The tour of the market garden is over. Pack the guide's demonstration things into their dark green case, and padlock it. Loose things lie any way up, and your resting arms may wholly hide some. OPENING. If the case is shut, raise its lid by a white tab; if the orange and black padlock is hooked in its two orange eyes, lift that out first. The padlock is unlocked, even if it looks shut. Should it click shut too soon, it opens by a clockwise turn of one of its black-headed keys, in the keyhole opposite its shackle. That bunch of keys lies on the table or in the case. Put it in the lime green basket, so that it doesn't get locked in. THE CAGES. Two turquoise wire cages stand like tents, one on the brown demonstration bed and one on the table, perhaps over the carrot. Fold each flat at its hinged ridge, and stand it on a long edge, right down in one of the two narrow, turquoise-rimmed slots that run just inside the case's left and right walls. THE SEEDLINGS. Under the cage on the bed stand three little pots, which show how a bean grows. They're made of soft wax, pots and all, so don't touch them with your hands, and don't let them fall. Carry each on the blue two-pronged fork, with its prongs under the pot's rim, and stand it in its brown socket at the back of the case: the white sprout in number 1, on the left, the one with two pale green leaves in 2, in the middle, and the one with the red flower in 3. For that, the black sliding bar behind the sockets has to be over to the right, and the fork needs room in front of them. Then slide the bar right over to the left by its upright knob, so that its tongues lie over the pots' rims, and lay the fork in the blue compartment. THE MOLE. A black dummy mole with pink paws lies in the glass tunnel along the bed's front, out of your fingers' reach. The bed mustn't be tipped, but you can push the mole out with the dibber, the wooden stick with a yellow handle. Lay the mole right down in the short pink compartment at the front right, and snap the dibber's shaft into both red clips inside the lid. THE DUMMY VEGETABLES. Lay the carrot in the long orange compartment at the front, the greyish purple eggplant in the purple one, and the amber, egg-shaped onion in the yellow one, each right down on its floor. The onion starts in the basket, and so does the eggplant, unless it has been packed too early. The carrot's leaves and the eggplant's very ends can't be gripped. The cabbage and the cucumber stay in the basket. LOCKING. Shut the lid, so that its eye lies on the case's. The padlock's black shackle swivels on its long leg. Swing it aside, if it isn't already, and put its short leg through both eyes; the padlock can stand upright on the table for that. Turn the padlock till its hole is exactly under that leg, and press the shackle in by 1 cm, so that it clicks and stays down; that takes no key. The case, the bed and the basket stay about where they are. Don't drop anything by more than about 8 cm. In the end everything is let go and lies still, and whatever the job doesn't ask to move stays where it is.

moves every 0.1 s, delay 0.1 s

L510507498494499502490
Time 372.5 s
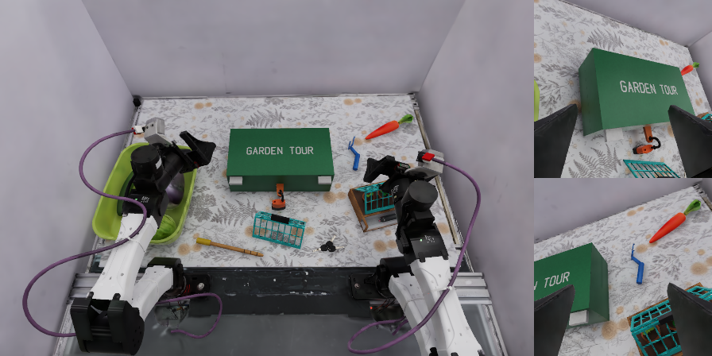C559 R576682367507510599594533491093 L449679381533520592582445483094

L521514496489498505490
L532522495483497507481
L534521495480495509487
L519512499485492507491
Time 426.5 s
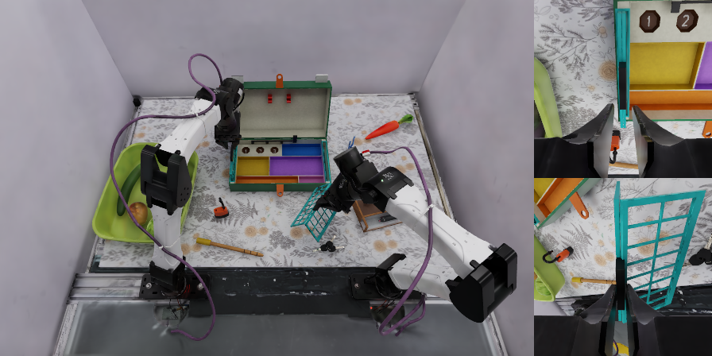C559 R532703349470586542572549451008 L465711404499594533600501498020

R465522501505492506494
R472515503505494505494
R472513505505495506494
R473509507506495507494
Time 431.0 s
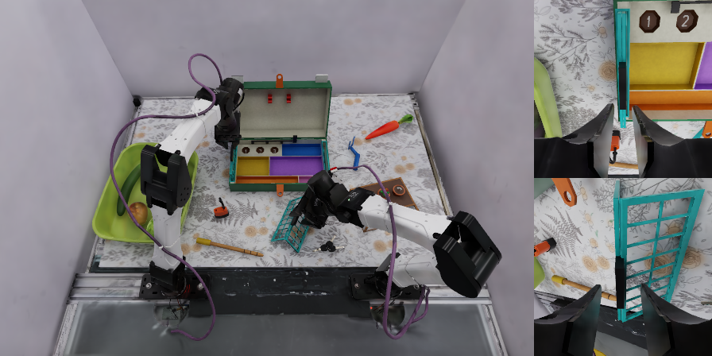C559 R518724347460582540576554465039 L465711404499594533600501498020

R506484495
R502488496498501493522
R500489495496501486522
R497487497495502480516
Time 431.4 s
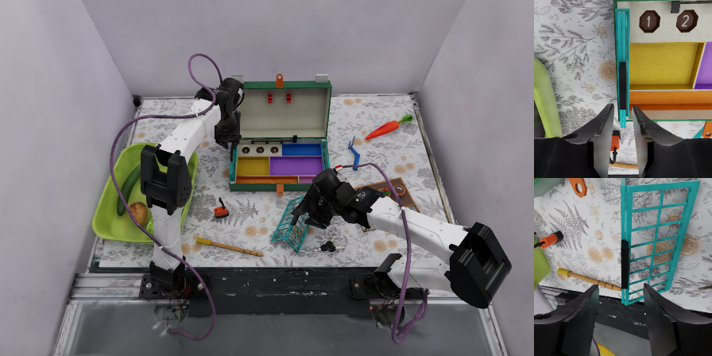C559 R519718345460582541576555466052 L465711404499594533600501498020

R497492498494503476500
R502506497493505471500
R507515496493505469500
R509521495494505470500
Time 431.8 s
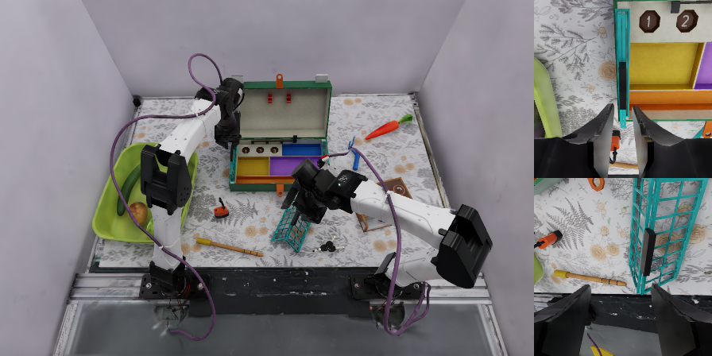C559 R513712346474589538585540465060 L465711404499594533600501498020

R510522496495505474500
R511521497497505477500
R510516499498504482500
R509514500499503485500
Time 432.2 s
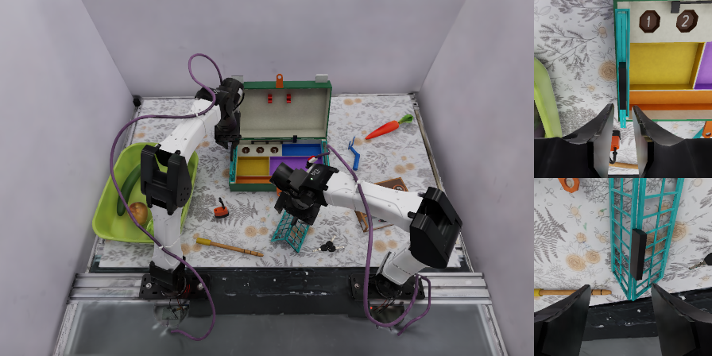C559 R513717345494594533590519461060 L465711404499594533600501498020

R507512500499502487500
R506513500499502487500
R504514499499502486500
R505513499499502487500
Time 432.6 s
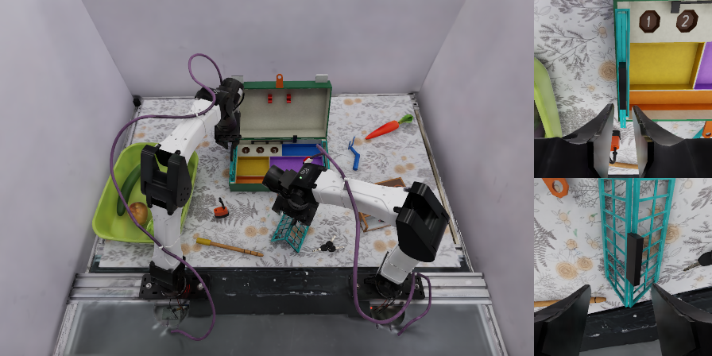C559 R513719345502595532591511460060 L465711404499594533600501498020

R507510499499502489500
R509507499500501492500
R509504499500501493500
R507504499500501494500
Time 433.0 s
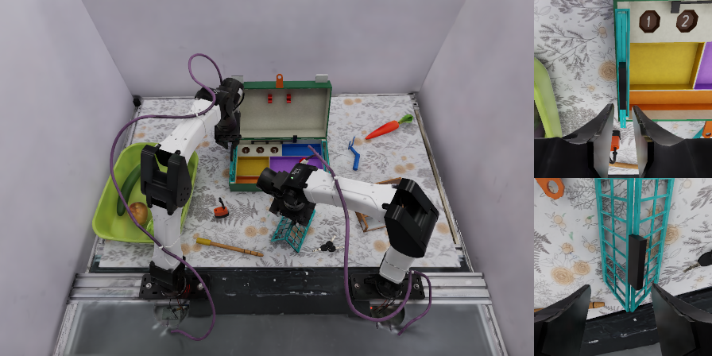C559 R512721345507595531591507459060 L465711404499594533600501498020

R507504499500501494500
R506504500500501495500
R504504499500500496500
R502502500
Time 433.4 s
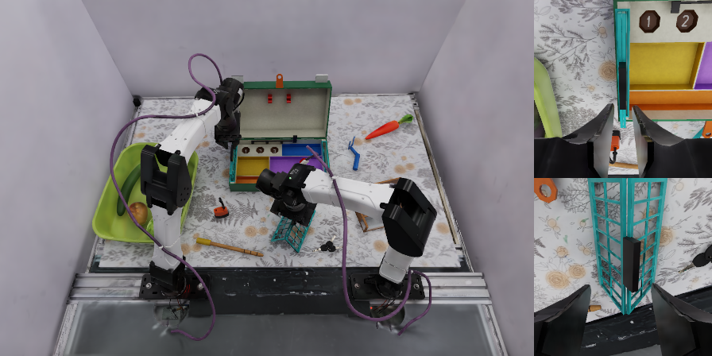C559 R513722345511594531591503458060 L465711404499594533600501498020

hold
hold
hold
hold
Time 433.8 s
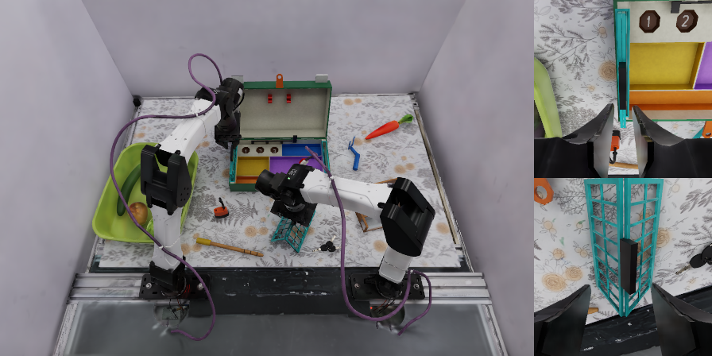C559 R514722345513594531591501458060 L465711404499594533600501498020

R501509502
R502516504
R503522506500500501500
R504521505
R504520504
R503517506
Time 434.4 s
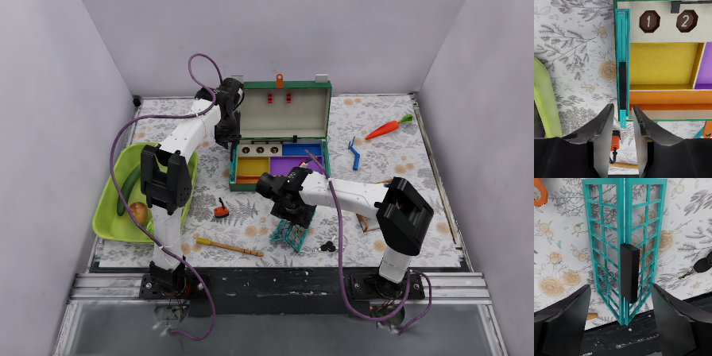C559 R514726345513594532591502459060 L465711404499594533600501498020

R505517506500500501500
R506518506
R506517505
R506516505
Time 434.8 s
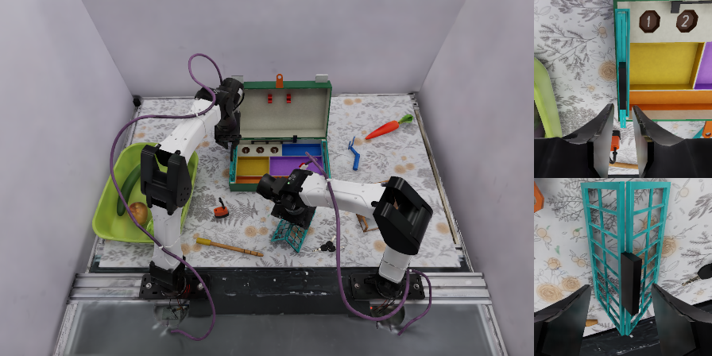C559 R514728346512594532591502458060 L465711404499594533600501498020

R506516505
R506514504
R506511503
R506509502
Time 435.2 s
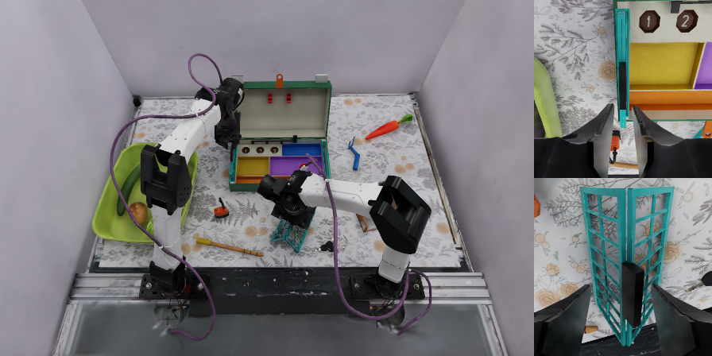C559 R514731347512594532591503458060 L465711404499594533600501498020

R506508501
R507508501
R507508501
R506507501
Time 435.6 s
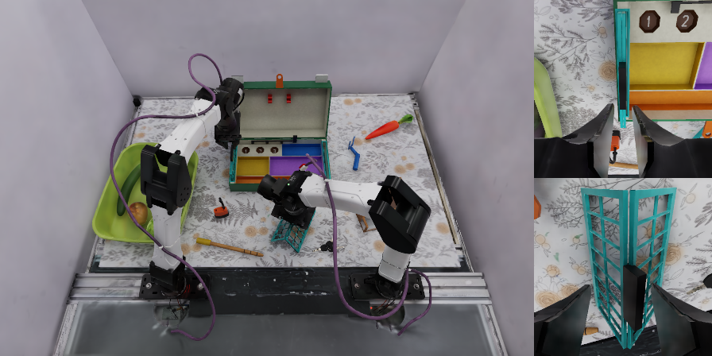C559 R514732347512594532591503458060 L465711404499594533600501498020

R503503500
hold
hold
hold
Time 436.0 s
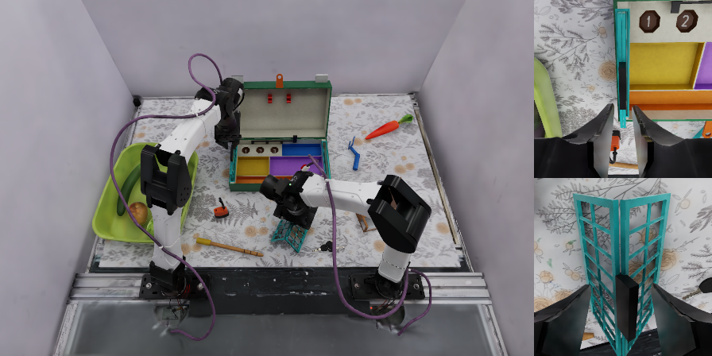C559 R516733347512594532591502459060 L465711404499594533600501498020

R500499499499500500485
R500498499499500500485
R500496499499500500481
R500493499499500500491
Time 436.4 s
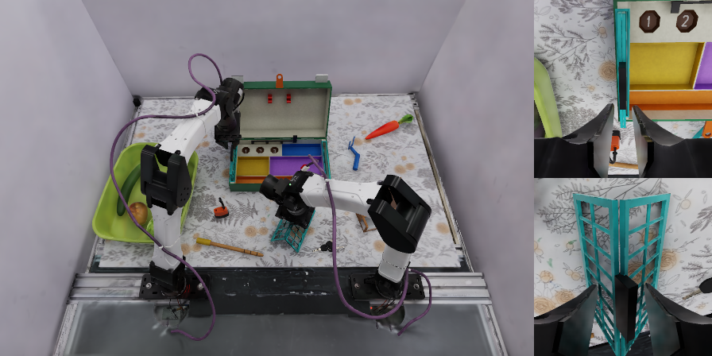C559 R516733347512594532591502459047 L465711404499594533600501498020

R499491499500500500485
R501491498499500500489
R502490498499500499486
R503490497499500499491
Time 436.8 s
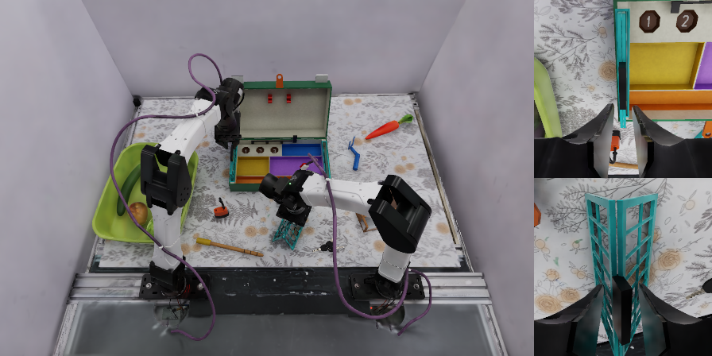C559 R515732348511594533591504459034 L465711404499594533600501498020

R503489497499500499487
R502488498499500499491
R501488498499500500488
R500487499500500500492
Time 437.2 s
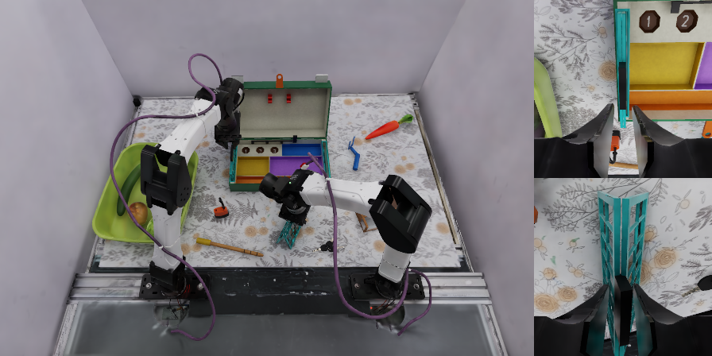C559 R515731347513594532591502459022 L465711404499594533600501498020

R499487499500500501490
R498487500500500501493
R498487500500500502485
R497487501501500502488
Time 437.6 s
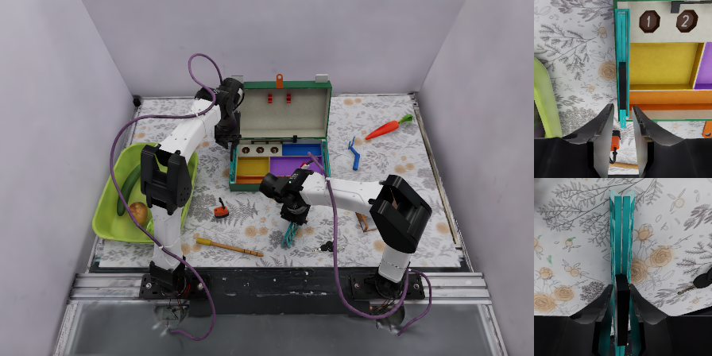C559 R516731347514594531591500459011 L465711404499594533600501498020

R496487501501501502493
R496487501501501503494
R496487501501501503494
R496488502
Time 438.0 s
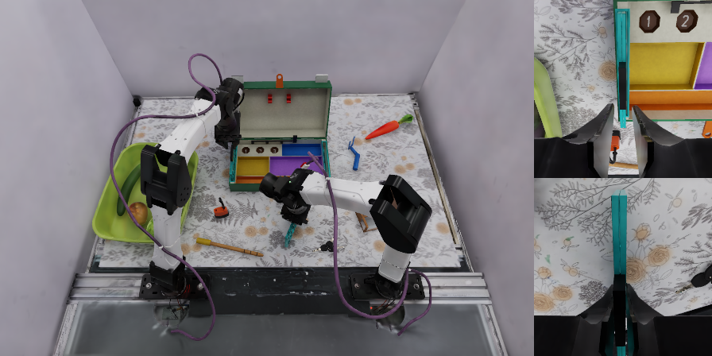C559 R516730347514594531591499459008 L465711404499594533600501498020

R496490502
R497492501
R499496501
hold
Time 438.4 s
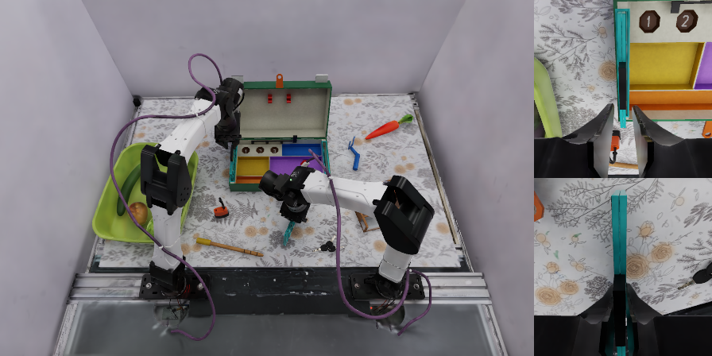C559 R515728347512594532591502459008 L465711404499594533600501498020

hold
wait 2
R500487500
R500472500
R503461505500499500494
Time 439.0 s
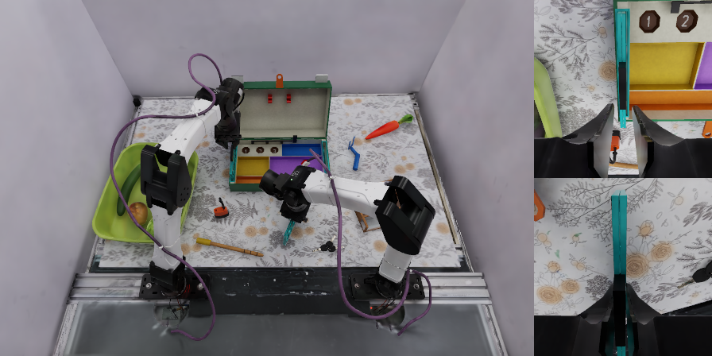C559 R515726347512594531591502459008 L465711404499594533600501498020

R507457510500497500494
R517464518498494498494
R523473524496491496494
R525478528495488495494
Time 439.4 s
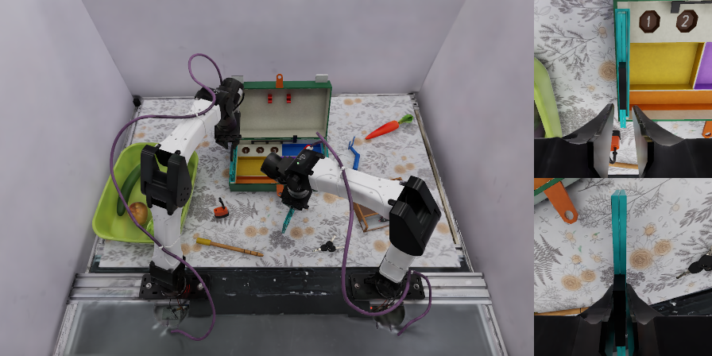C559 R516713353509594533591506458008 L465711404499594533600501498020

R518487519496489496494
R516494521495487496494
R516501524494485496494
R518500533494485497494
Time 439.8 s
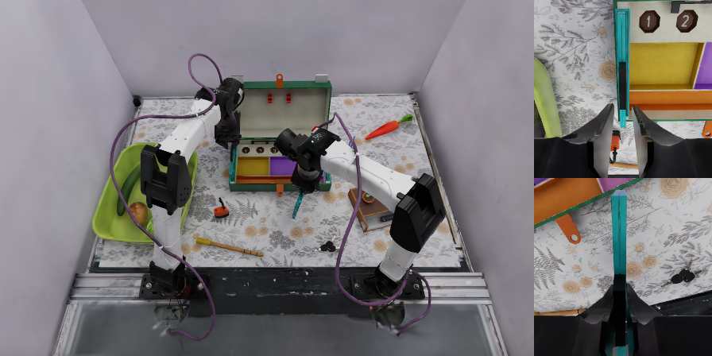C559 R523706361508595532593505463008 L465711404499594533600501498020

R514504528495488497494
R512508527495486497494
R512510528494484497494
R514510536494484497494
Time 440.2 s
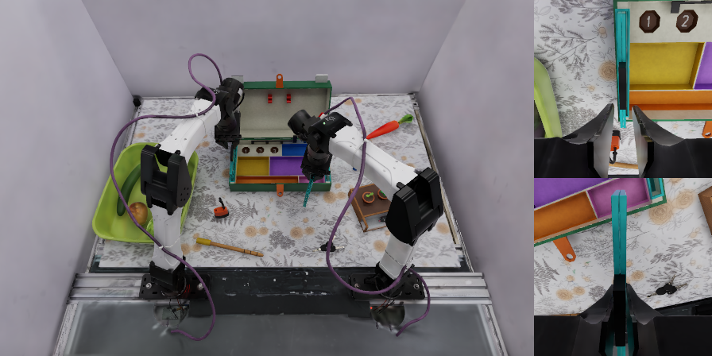C559 R529705370506595529595503470008 L465711404499594533600501498020

R512510531496487498494
R513511530496486498494
R512511529495485498494
R514509539495484499494
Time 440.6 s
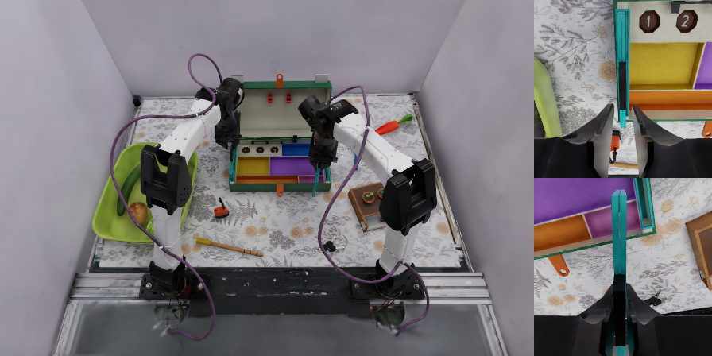C559 R534705379505596527597501476008 L465711404499594533600501498020

R512511532496488499494
R512513528495487498494
R510512522495487498494
R508509526495487499494
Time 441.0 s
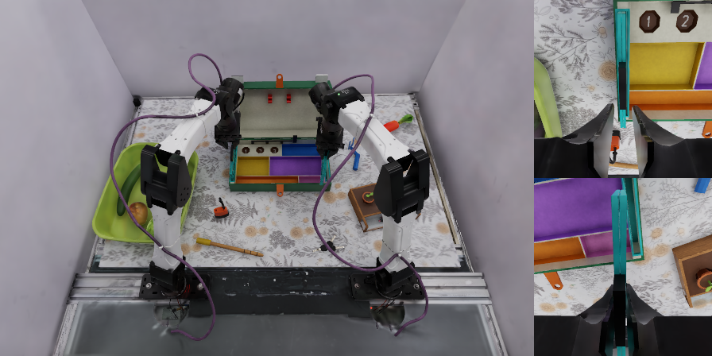C559 R540705390503597525599501486008 L465711404499594533600501498020

R510511525496489499494
R508512516495491499494
R503512508495492499494
R499511504496493499494
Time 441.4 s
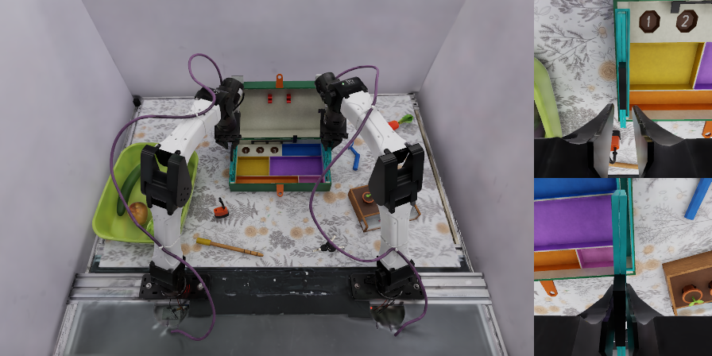C559 R543705397501597524600501492008 L465711404499594533600501498020

R498511504497494500494
R499512505497495500494
R499516506497495500494
R499519507497496499494
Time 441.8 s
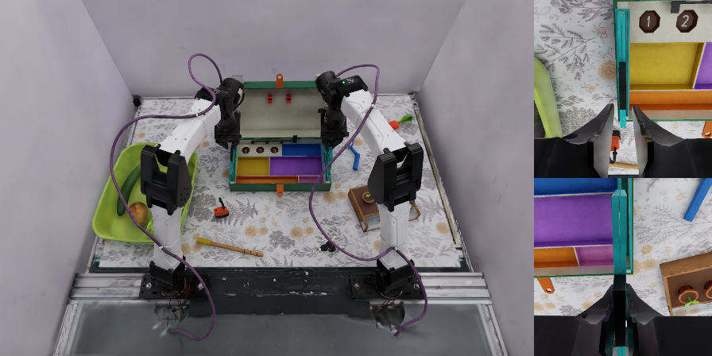C559 R543705397500597523600501495008 L465711404499594533600501498020

R499521507498496499494
R499522508498496500494
R499523508498496500494
R499526508498496500494
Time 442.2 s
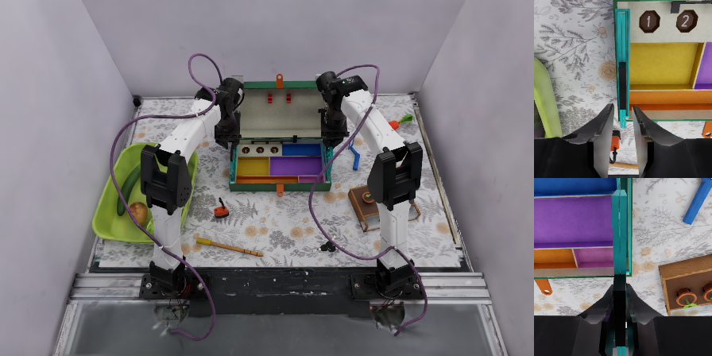C559 R544706398500597522600501496008 L465711404499594533600501498020

R499526507497497499494
R498525505497497499494
R498522505497497499494
R498519504498497500494
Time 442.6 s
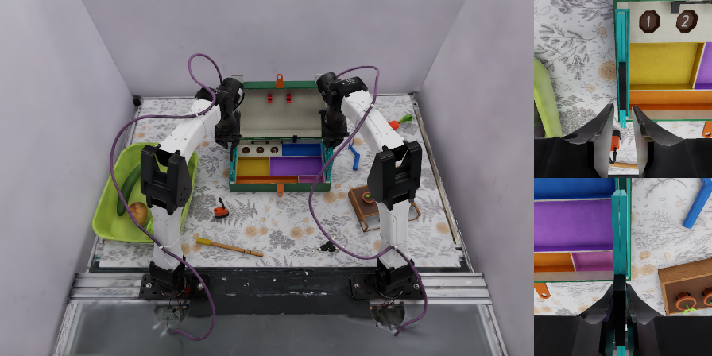C559 R544708399500598522600501497008 L465711404499594533600501498020

R498519504498497500494
R498519504498497500494
R498516503498498499494
R498511503
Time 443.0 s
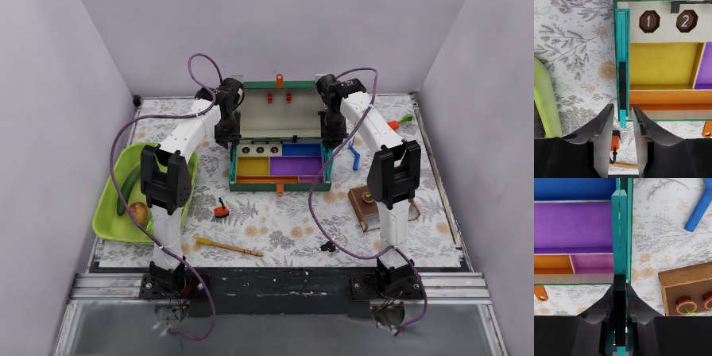C559 R544711399500598521600501498008 L465711404499594533600501498020

R499505501
hold
R500498499
R500497499
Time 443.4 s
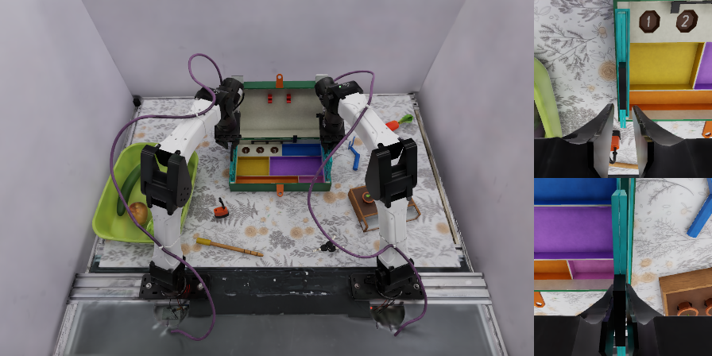C559 R544714400500598520600500499008 L465711404499594533600501498020

R500497499
R500497499
R500497499
R500497499
R500497499
R500497499
R500497499
R502498500
R504499500
R504499500
R504499500
R503499500
R503498501
R503498501
R502497501
R501497501
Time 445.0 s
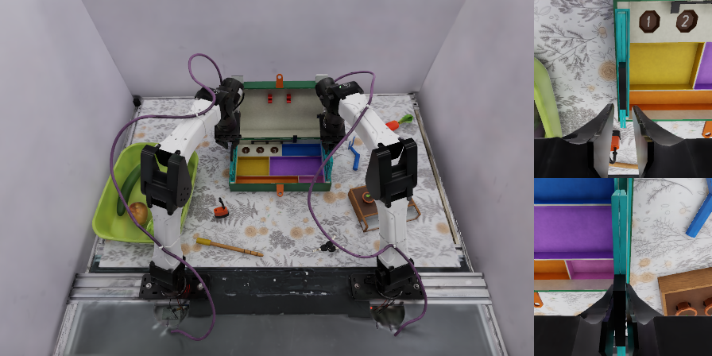C559 R544714400500598519600500499008 L465711404499594533600501498020

R500498500
R500498500
R500498500
R500497501
R499497501
R500498501
R499498501
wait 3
R499503502
R499505503
R499507503
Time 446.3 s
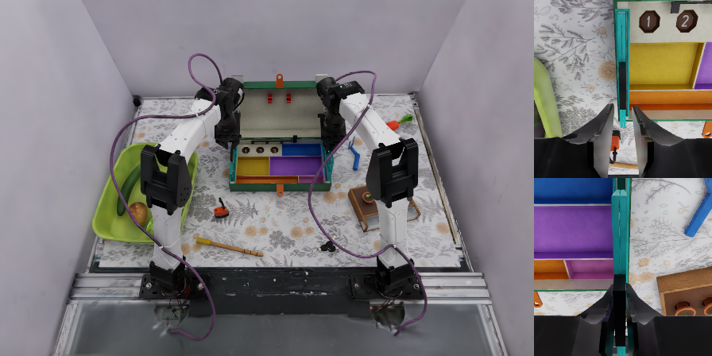C559 R545714400500598520600500499008 L465711404499594533600501498020

R499510503
R500513502
R500515501
R500513501
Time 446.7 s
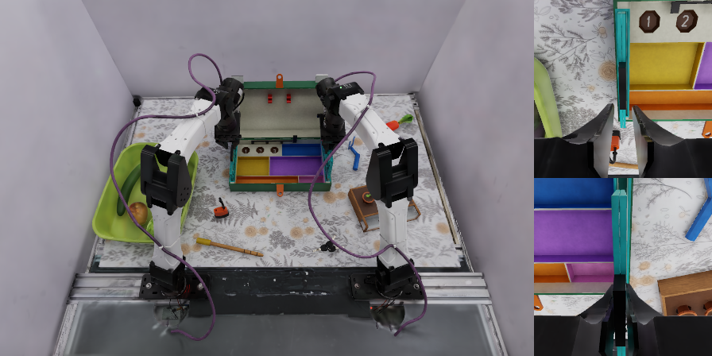C559 R545715401500598521600500499008 L465711404499594533600501498020

R500510501
R500507501
R500507501
R500506501
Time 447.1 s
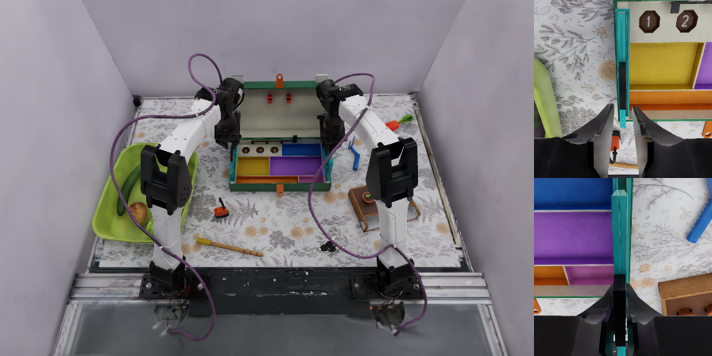C559 R545716401500598521600500499008 L465711404499594533600501498020

R500506501
R500506500
R500505500
R500504500
R499503500
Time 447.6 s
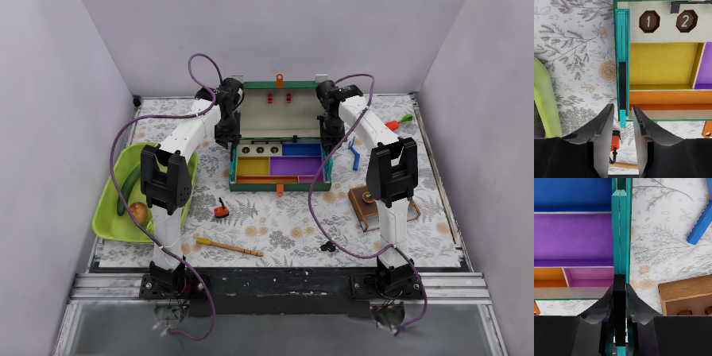C559 R545717401500598521600500499008 L465711404499594533600501498020

R499502500
R499502499
R499502500
R500502499
R500502500
R500502500
R499502500
R500502500
R500502500
R500502504
R500502509
R500501510
R500499509
R500498504
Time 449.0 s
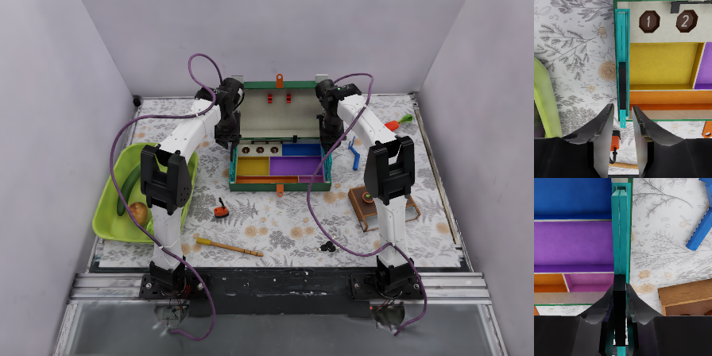C559 R545719403501598520600499499008 L465711404499594533600501498020

R500496503
R500497502502500500494
R500499503
R500501501506500500494
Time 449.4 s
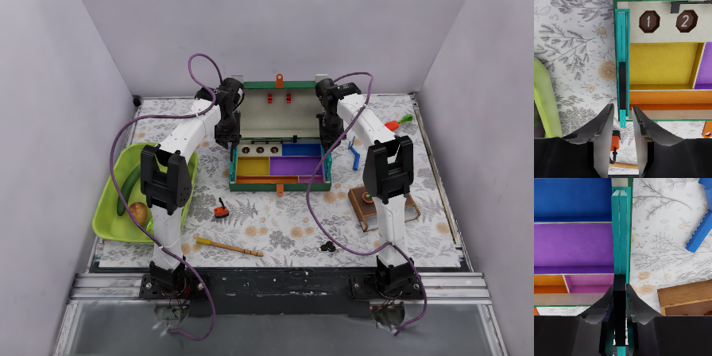C559 R545718404501598520600499499008 L465711404499594533600501498020

R500503500508500501494
R499504499511500501494
R498493503514500501494
R497485503514500501494
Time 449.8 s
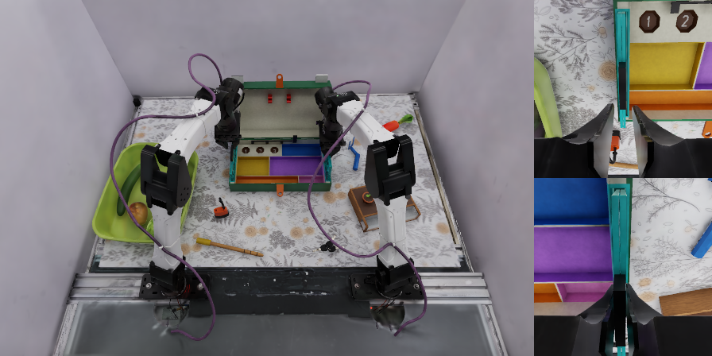C559 R545725402501598521600500499008 L465711404499594533600501498020

R499483504513500500494
R500485504511501500494
R500486504509501499494
R499487504508501499494
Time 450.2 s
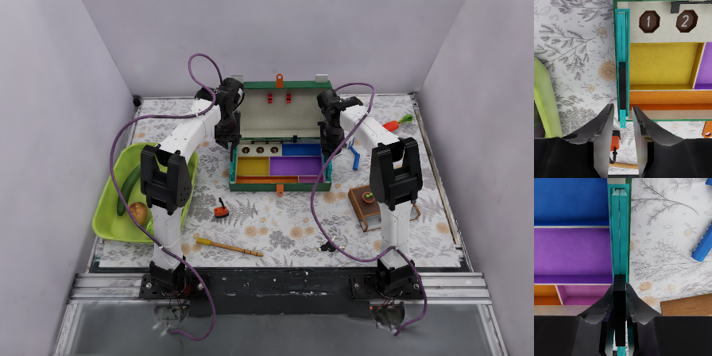C559 R545725402499596527600501499008 L465711404499594533600501498020

R499488503508501498494
R499494501508501498494
R499497501507501499494
R500498501507501499494
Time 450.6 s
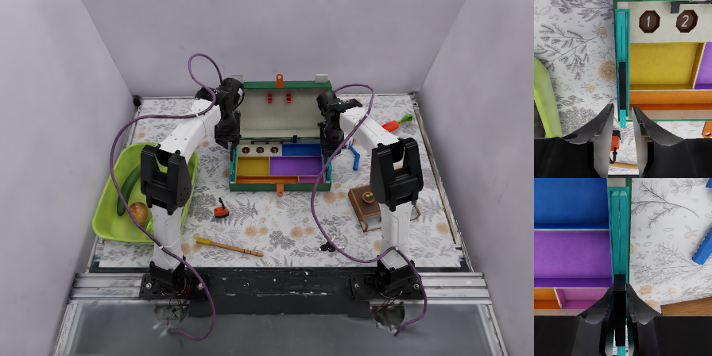C559 R545726402499596528600501499008 L465711404499594533600501498020

R499494503507501499494
R500493503507501499494
R500493503506501499494
R500495502506500499494
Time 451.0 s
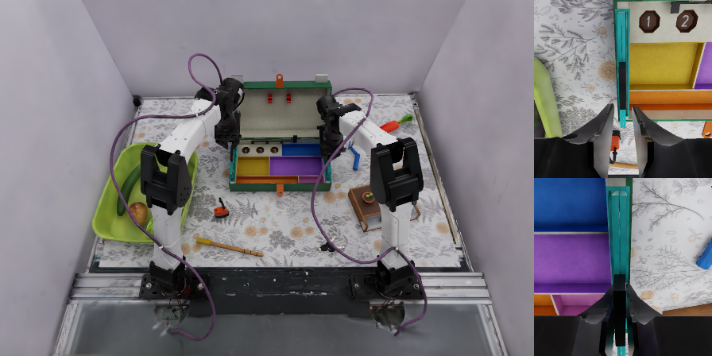C559 R545729402499596529600501499008 L465711404499594533600501498020

R500497501505500499494
R500500501505501499494
R500499501505501498494
R500499501504501498494
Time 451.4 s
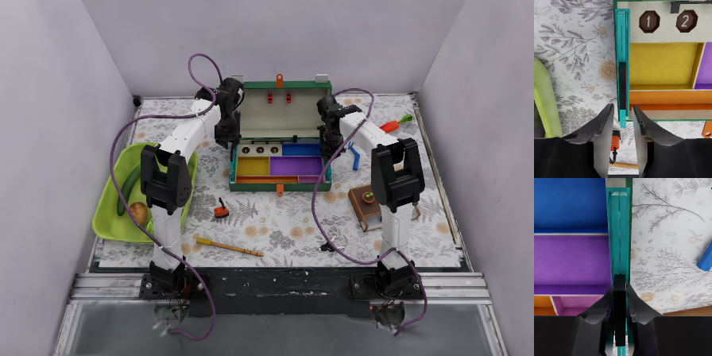C559 R545729402499595531600502499008 L465711404499594533600501498020

R500498501504501498494
R500498501503500498494
R500498501503501498494
R500498501503501498494
R500498501503501498494
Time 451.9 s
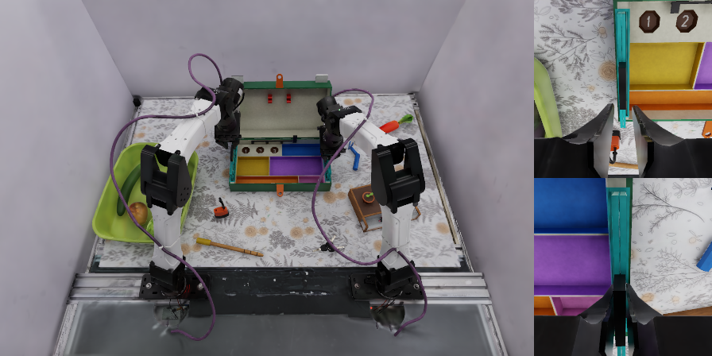C559 R545729402499595532600501499008 L465711404499594533600501498020

R500498501
R500497501
R500497501
R500497501
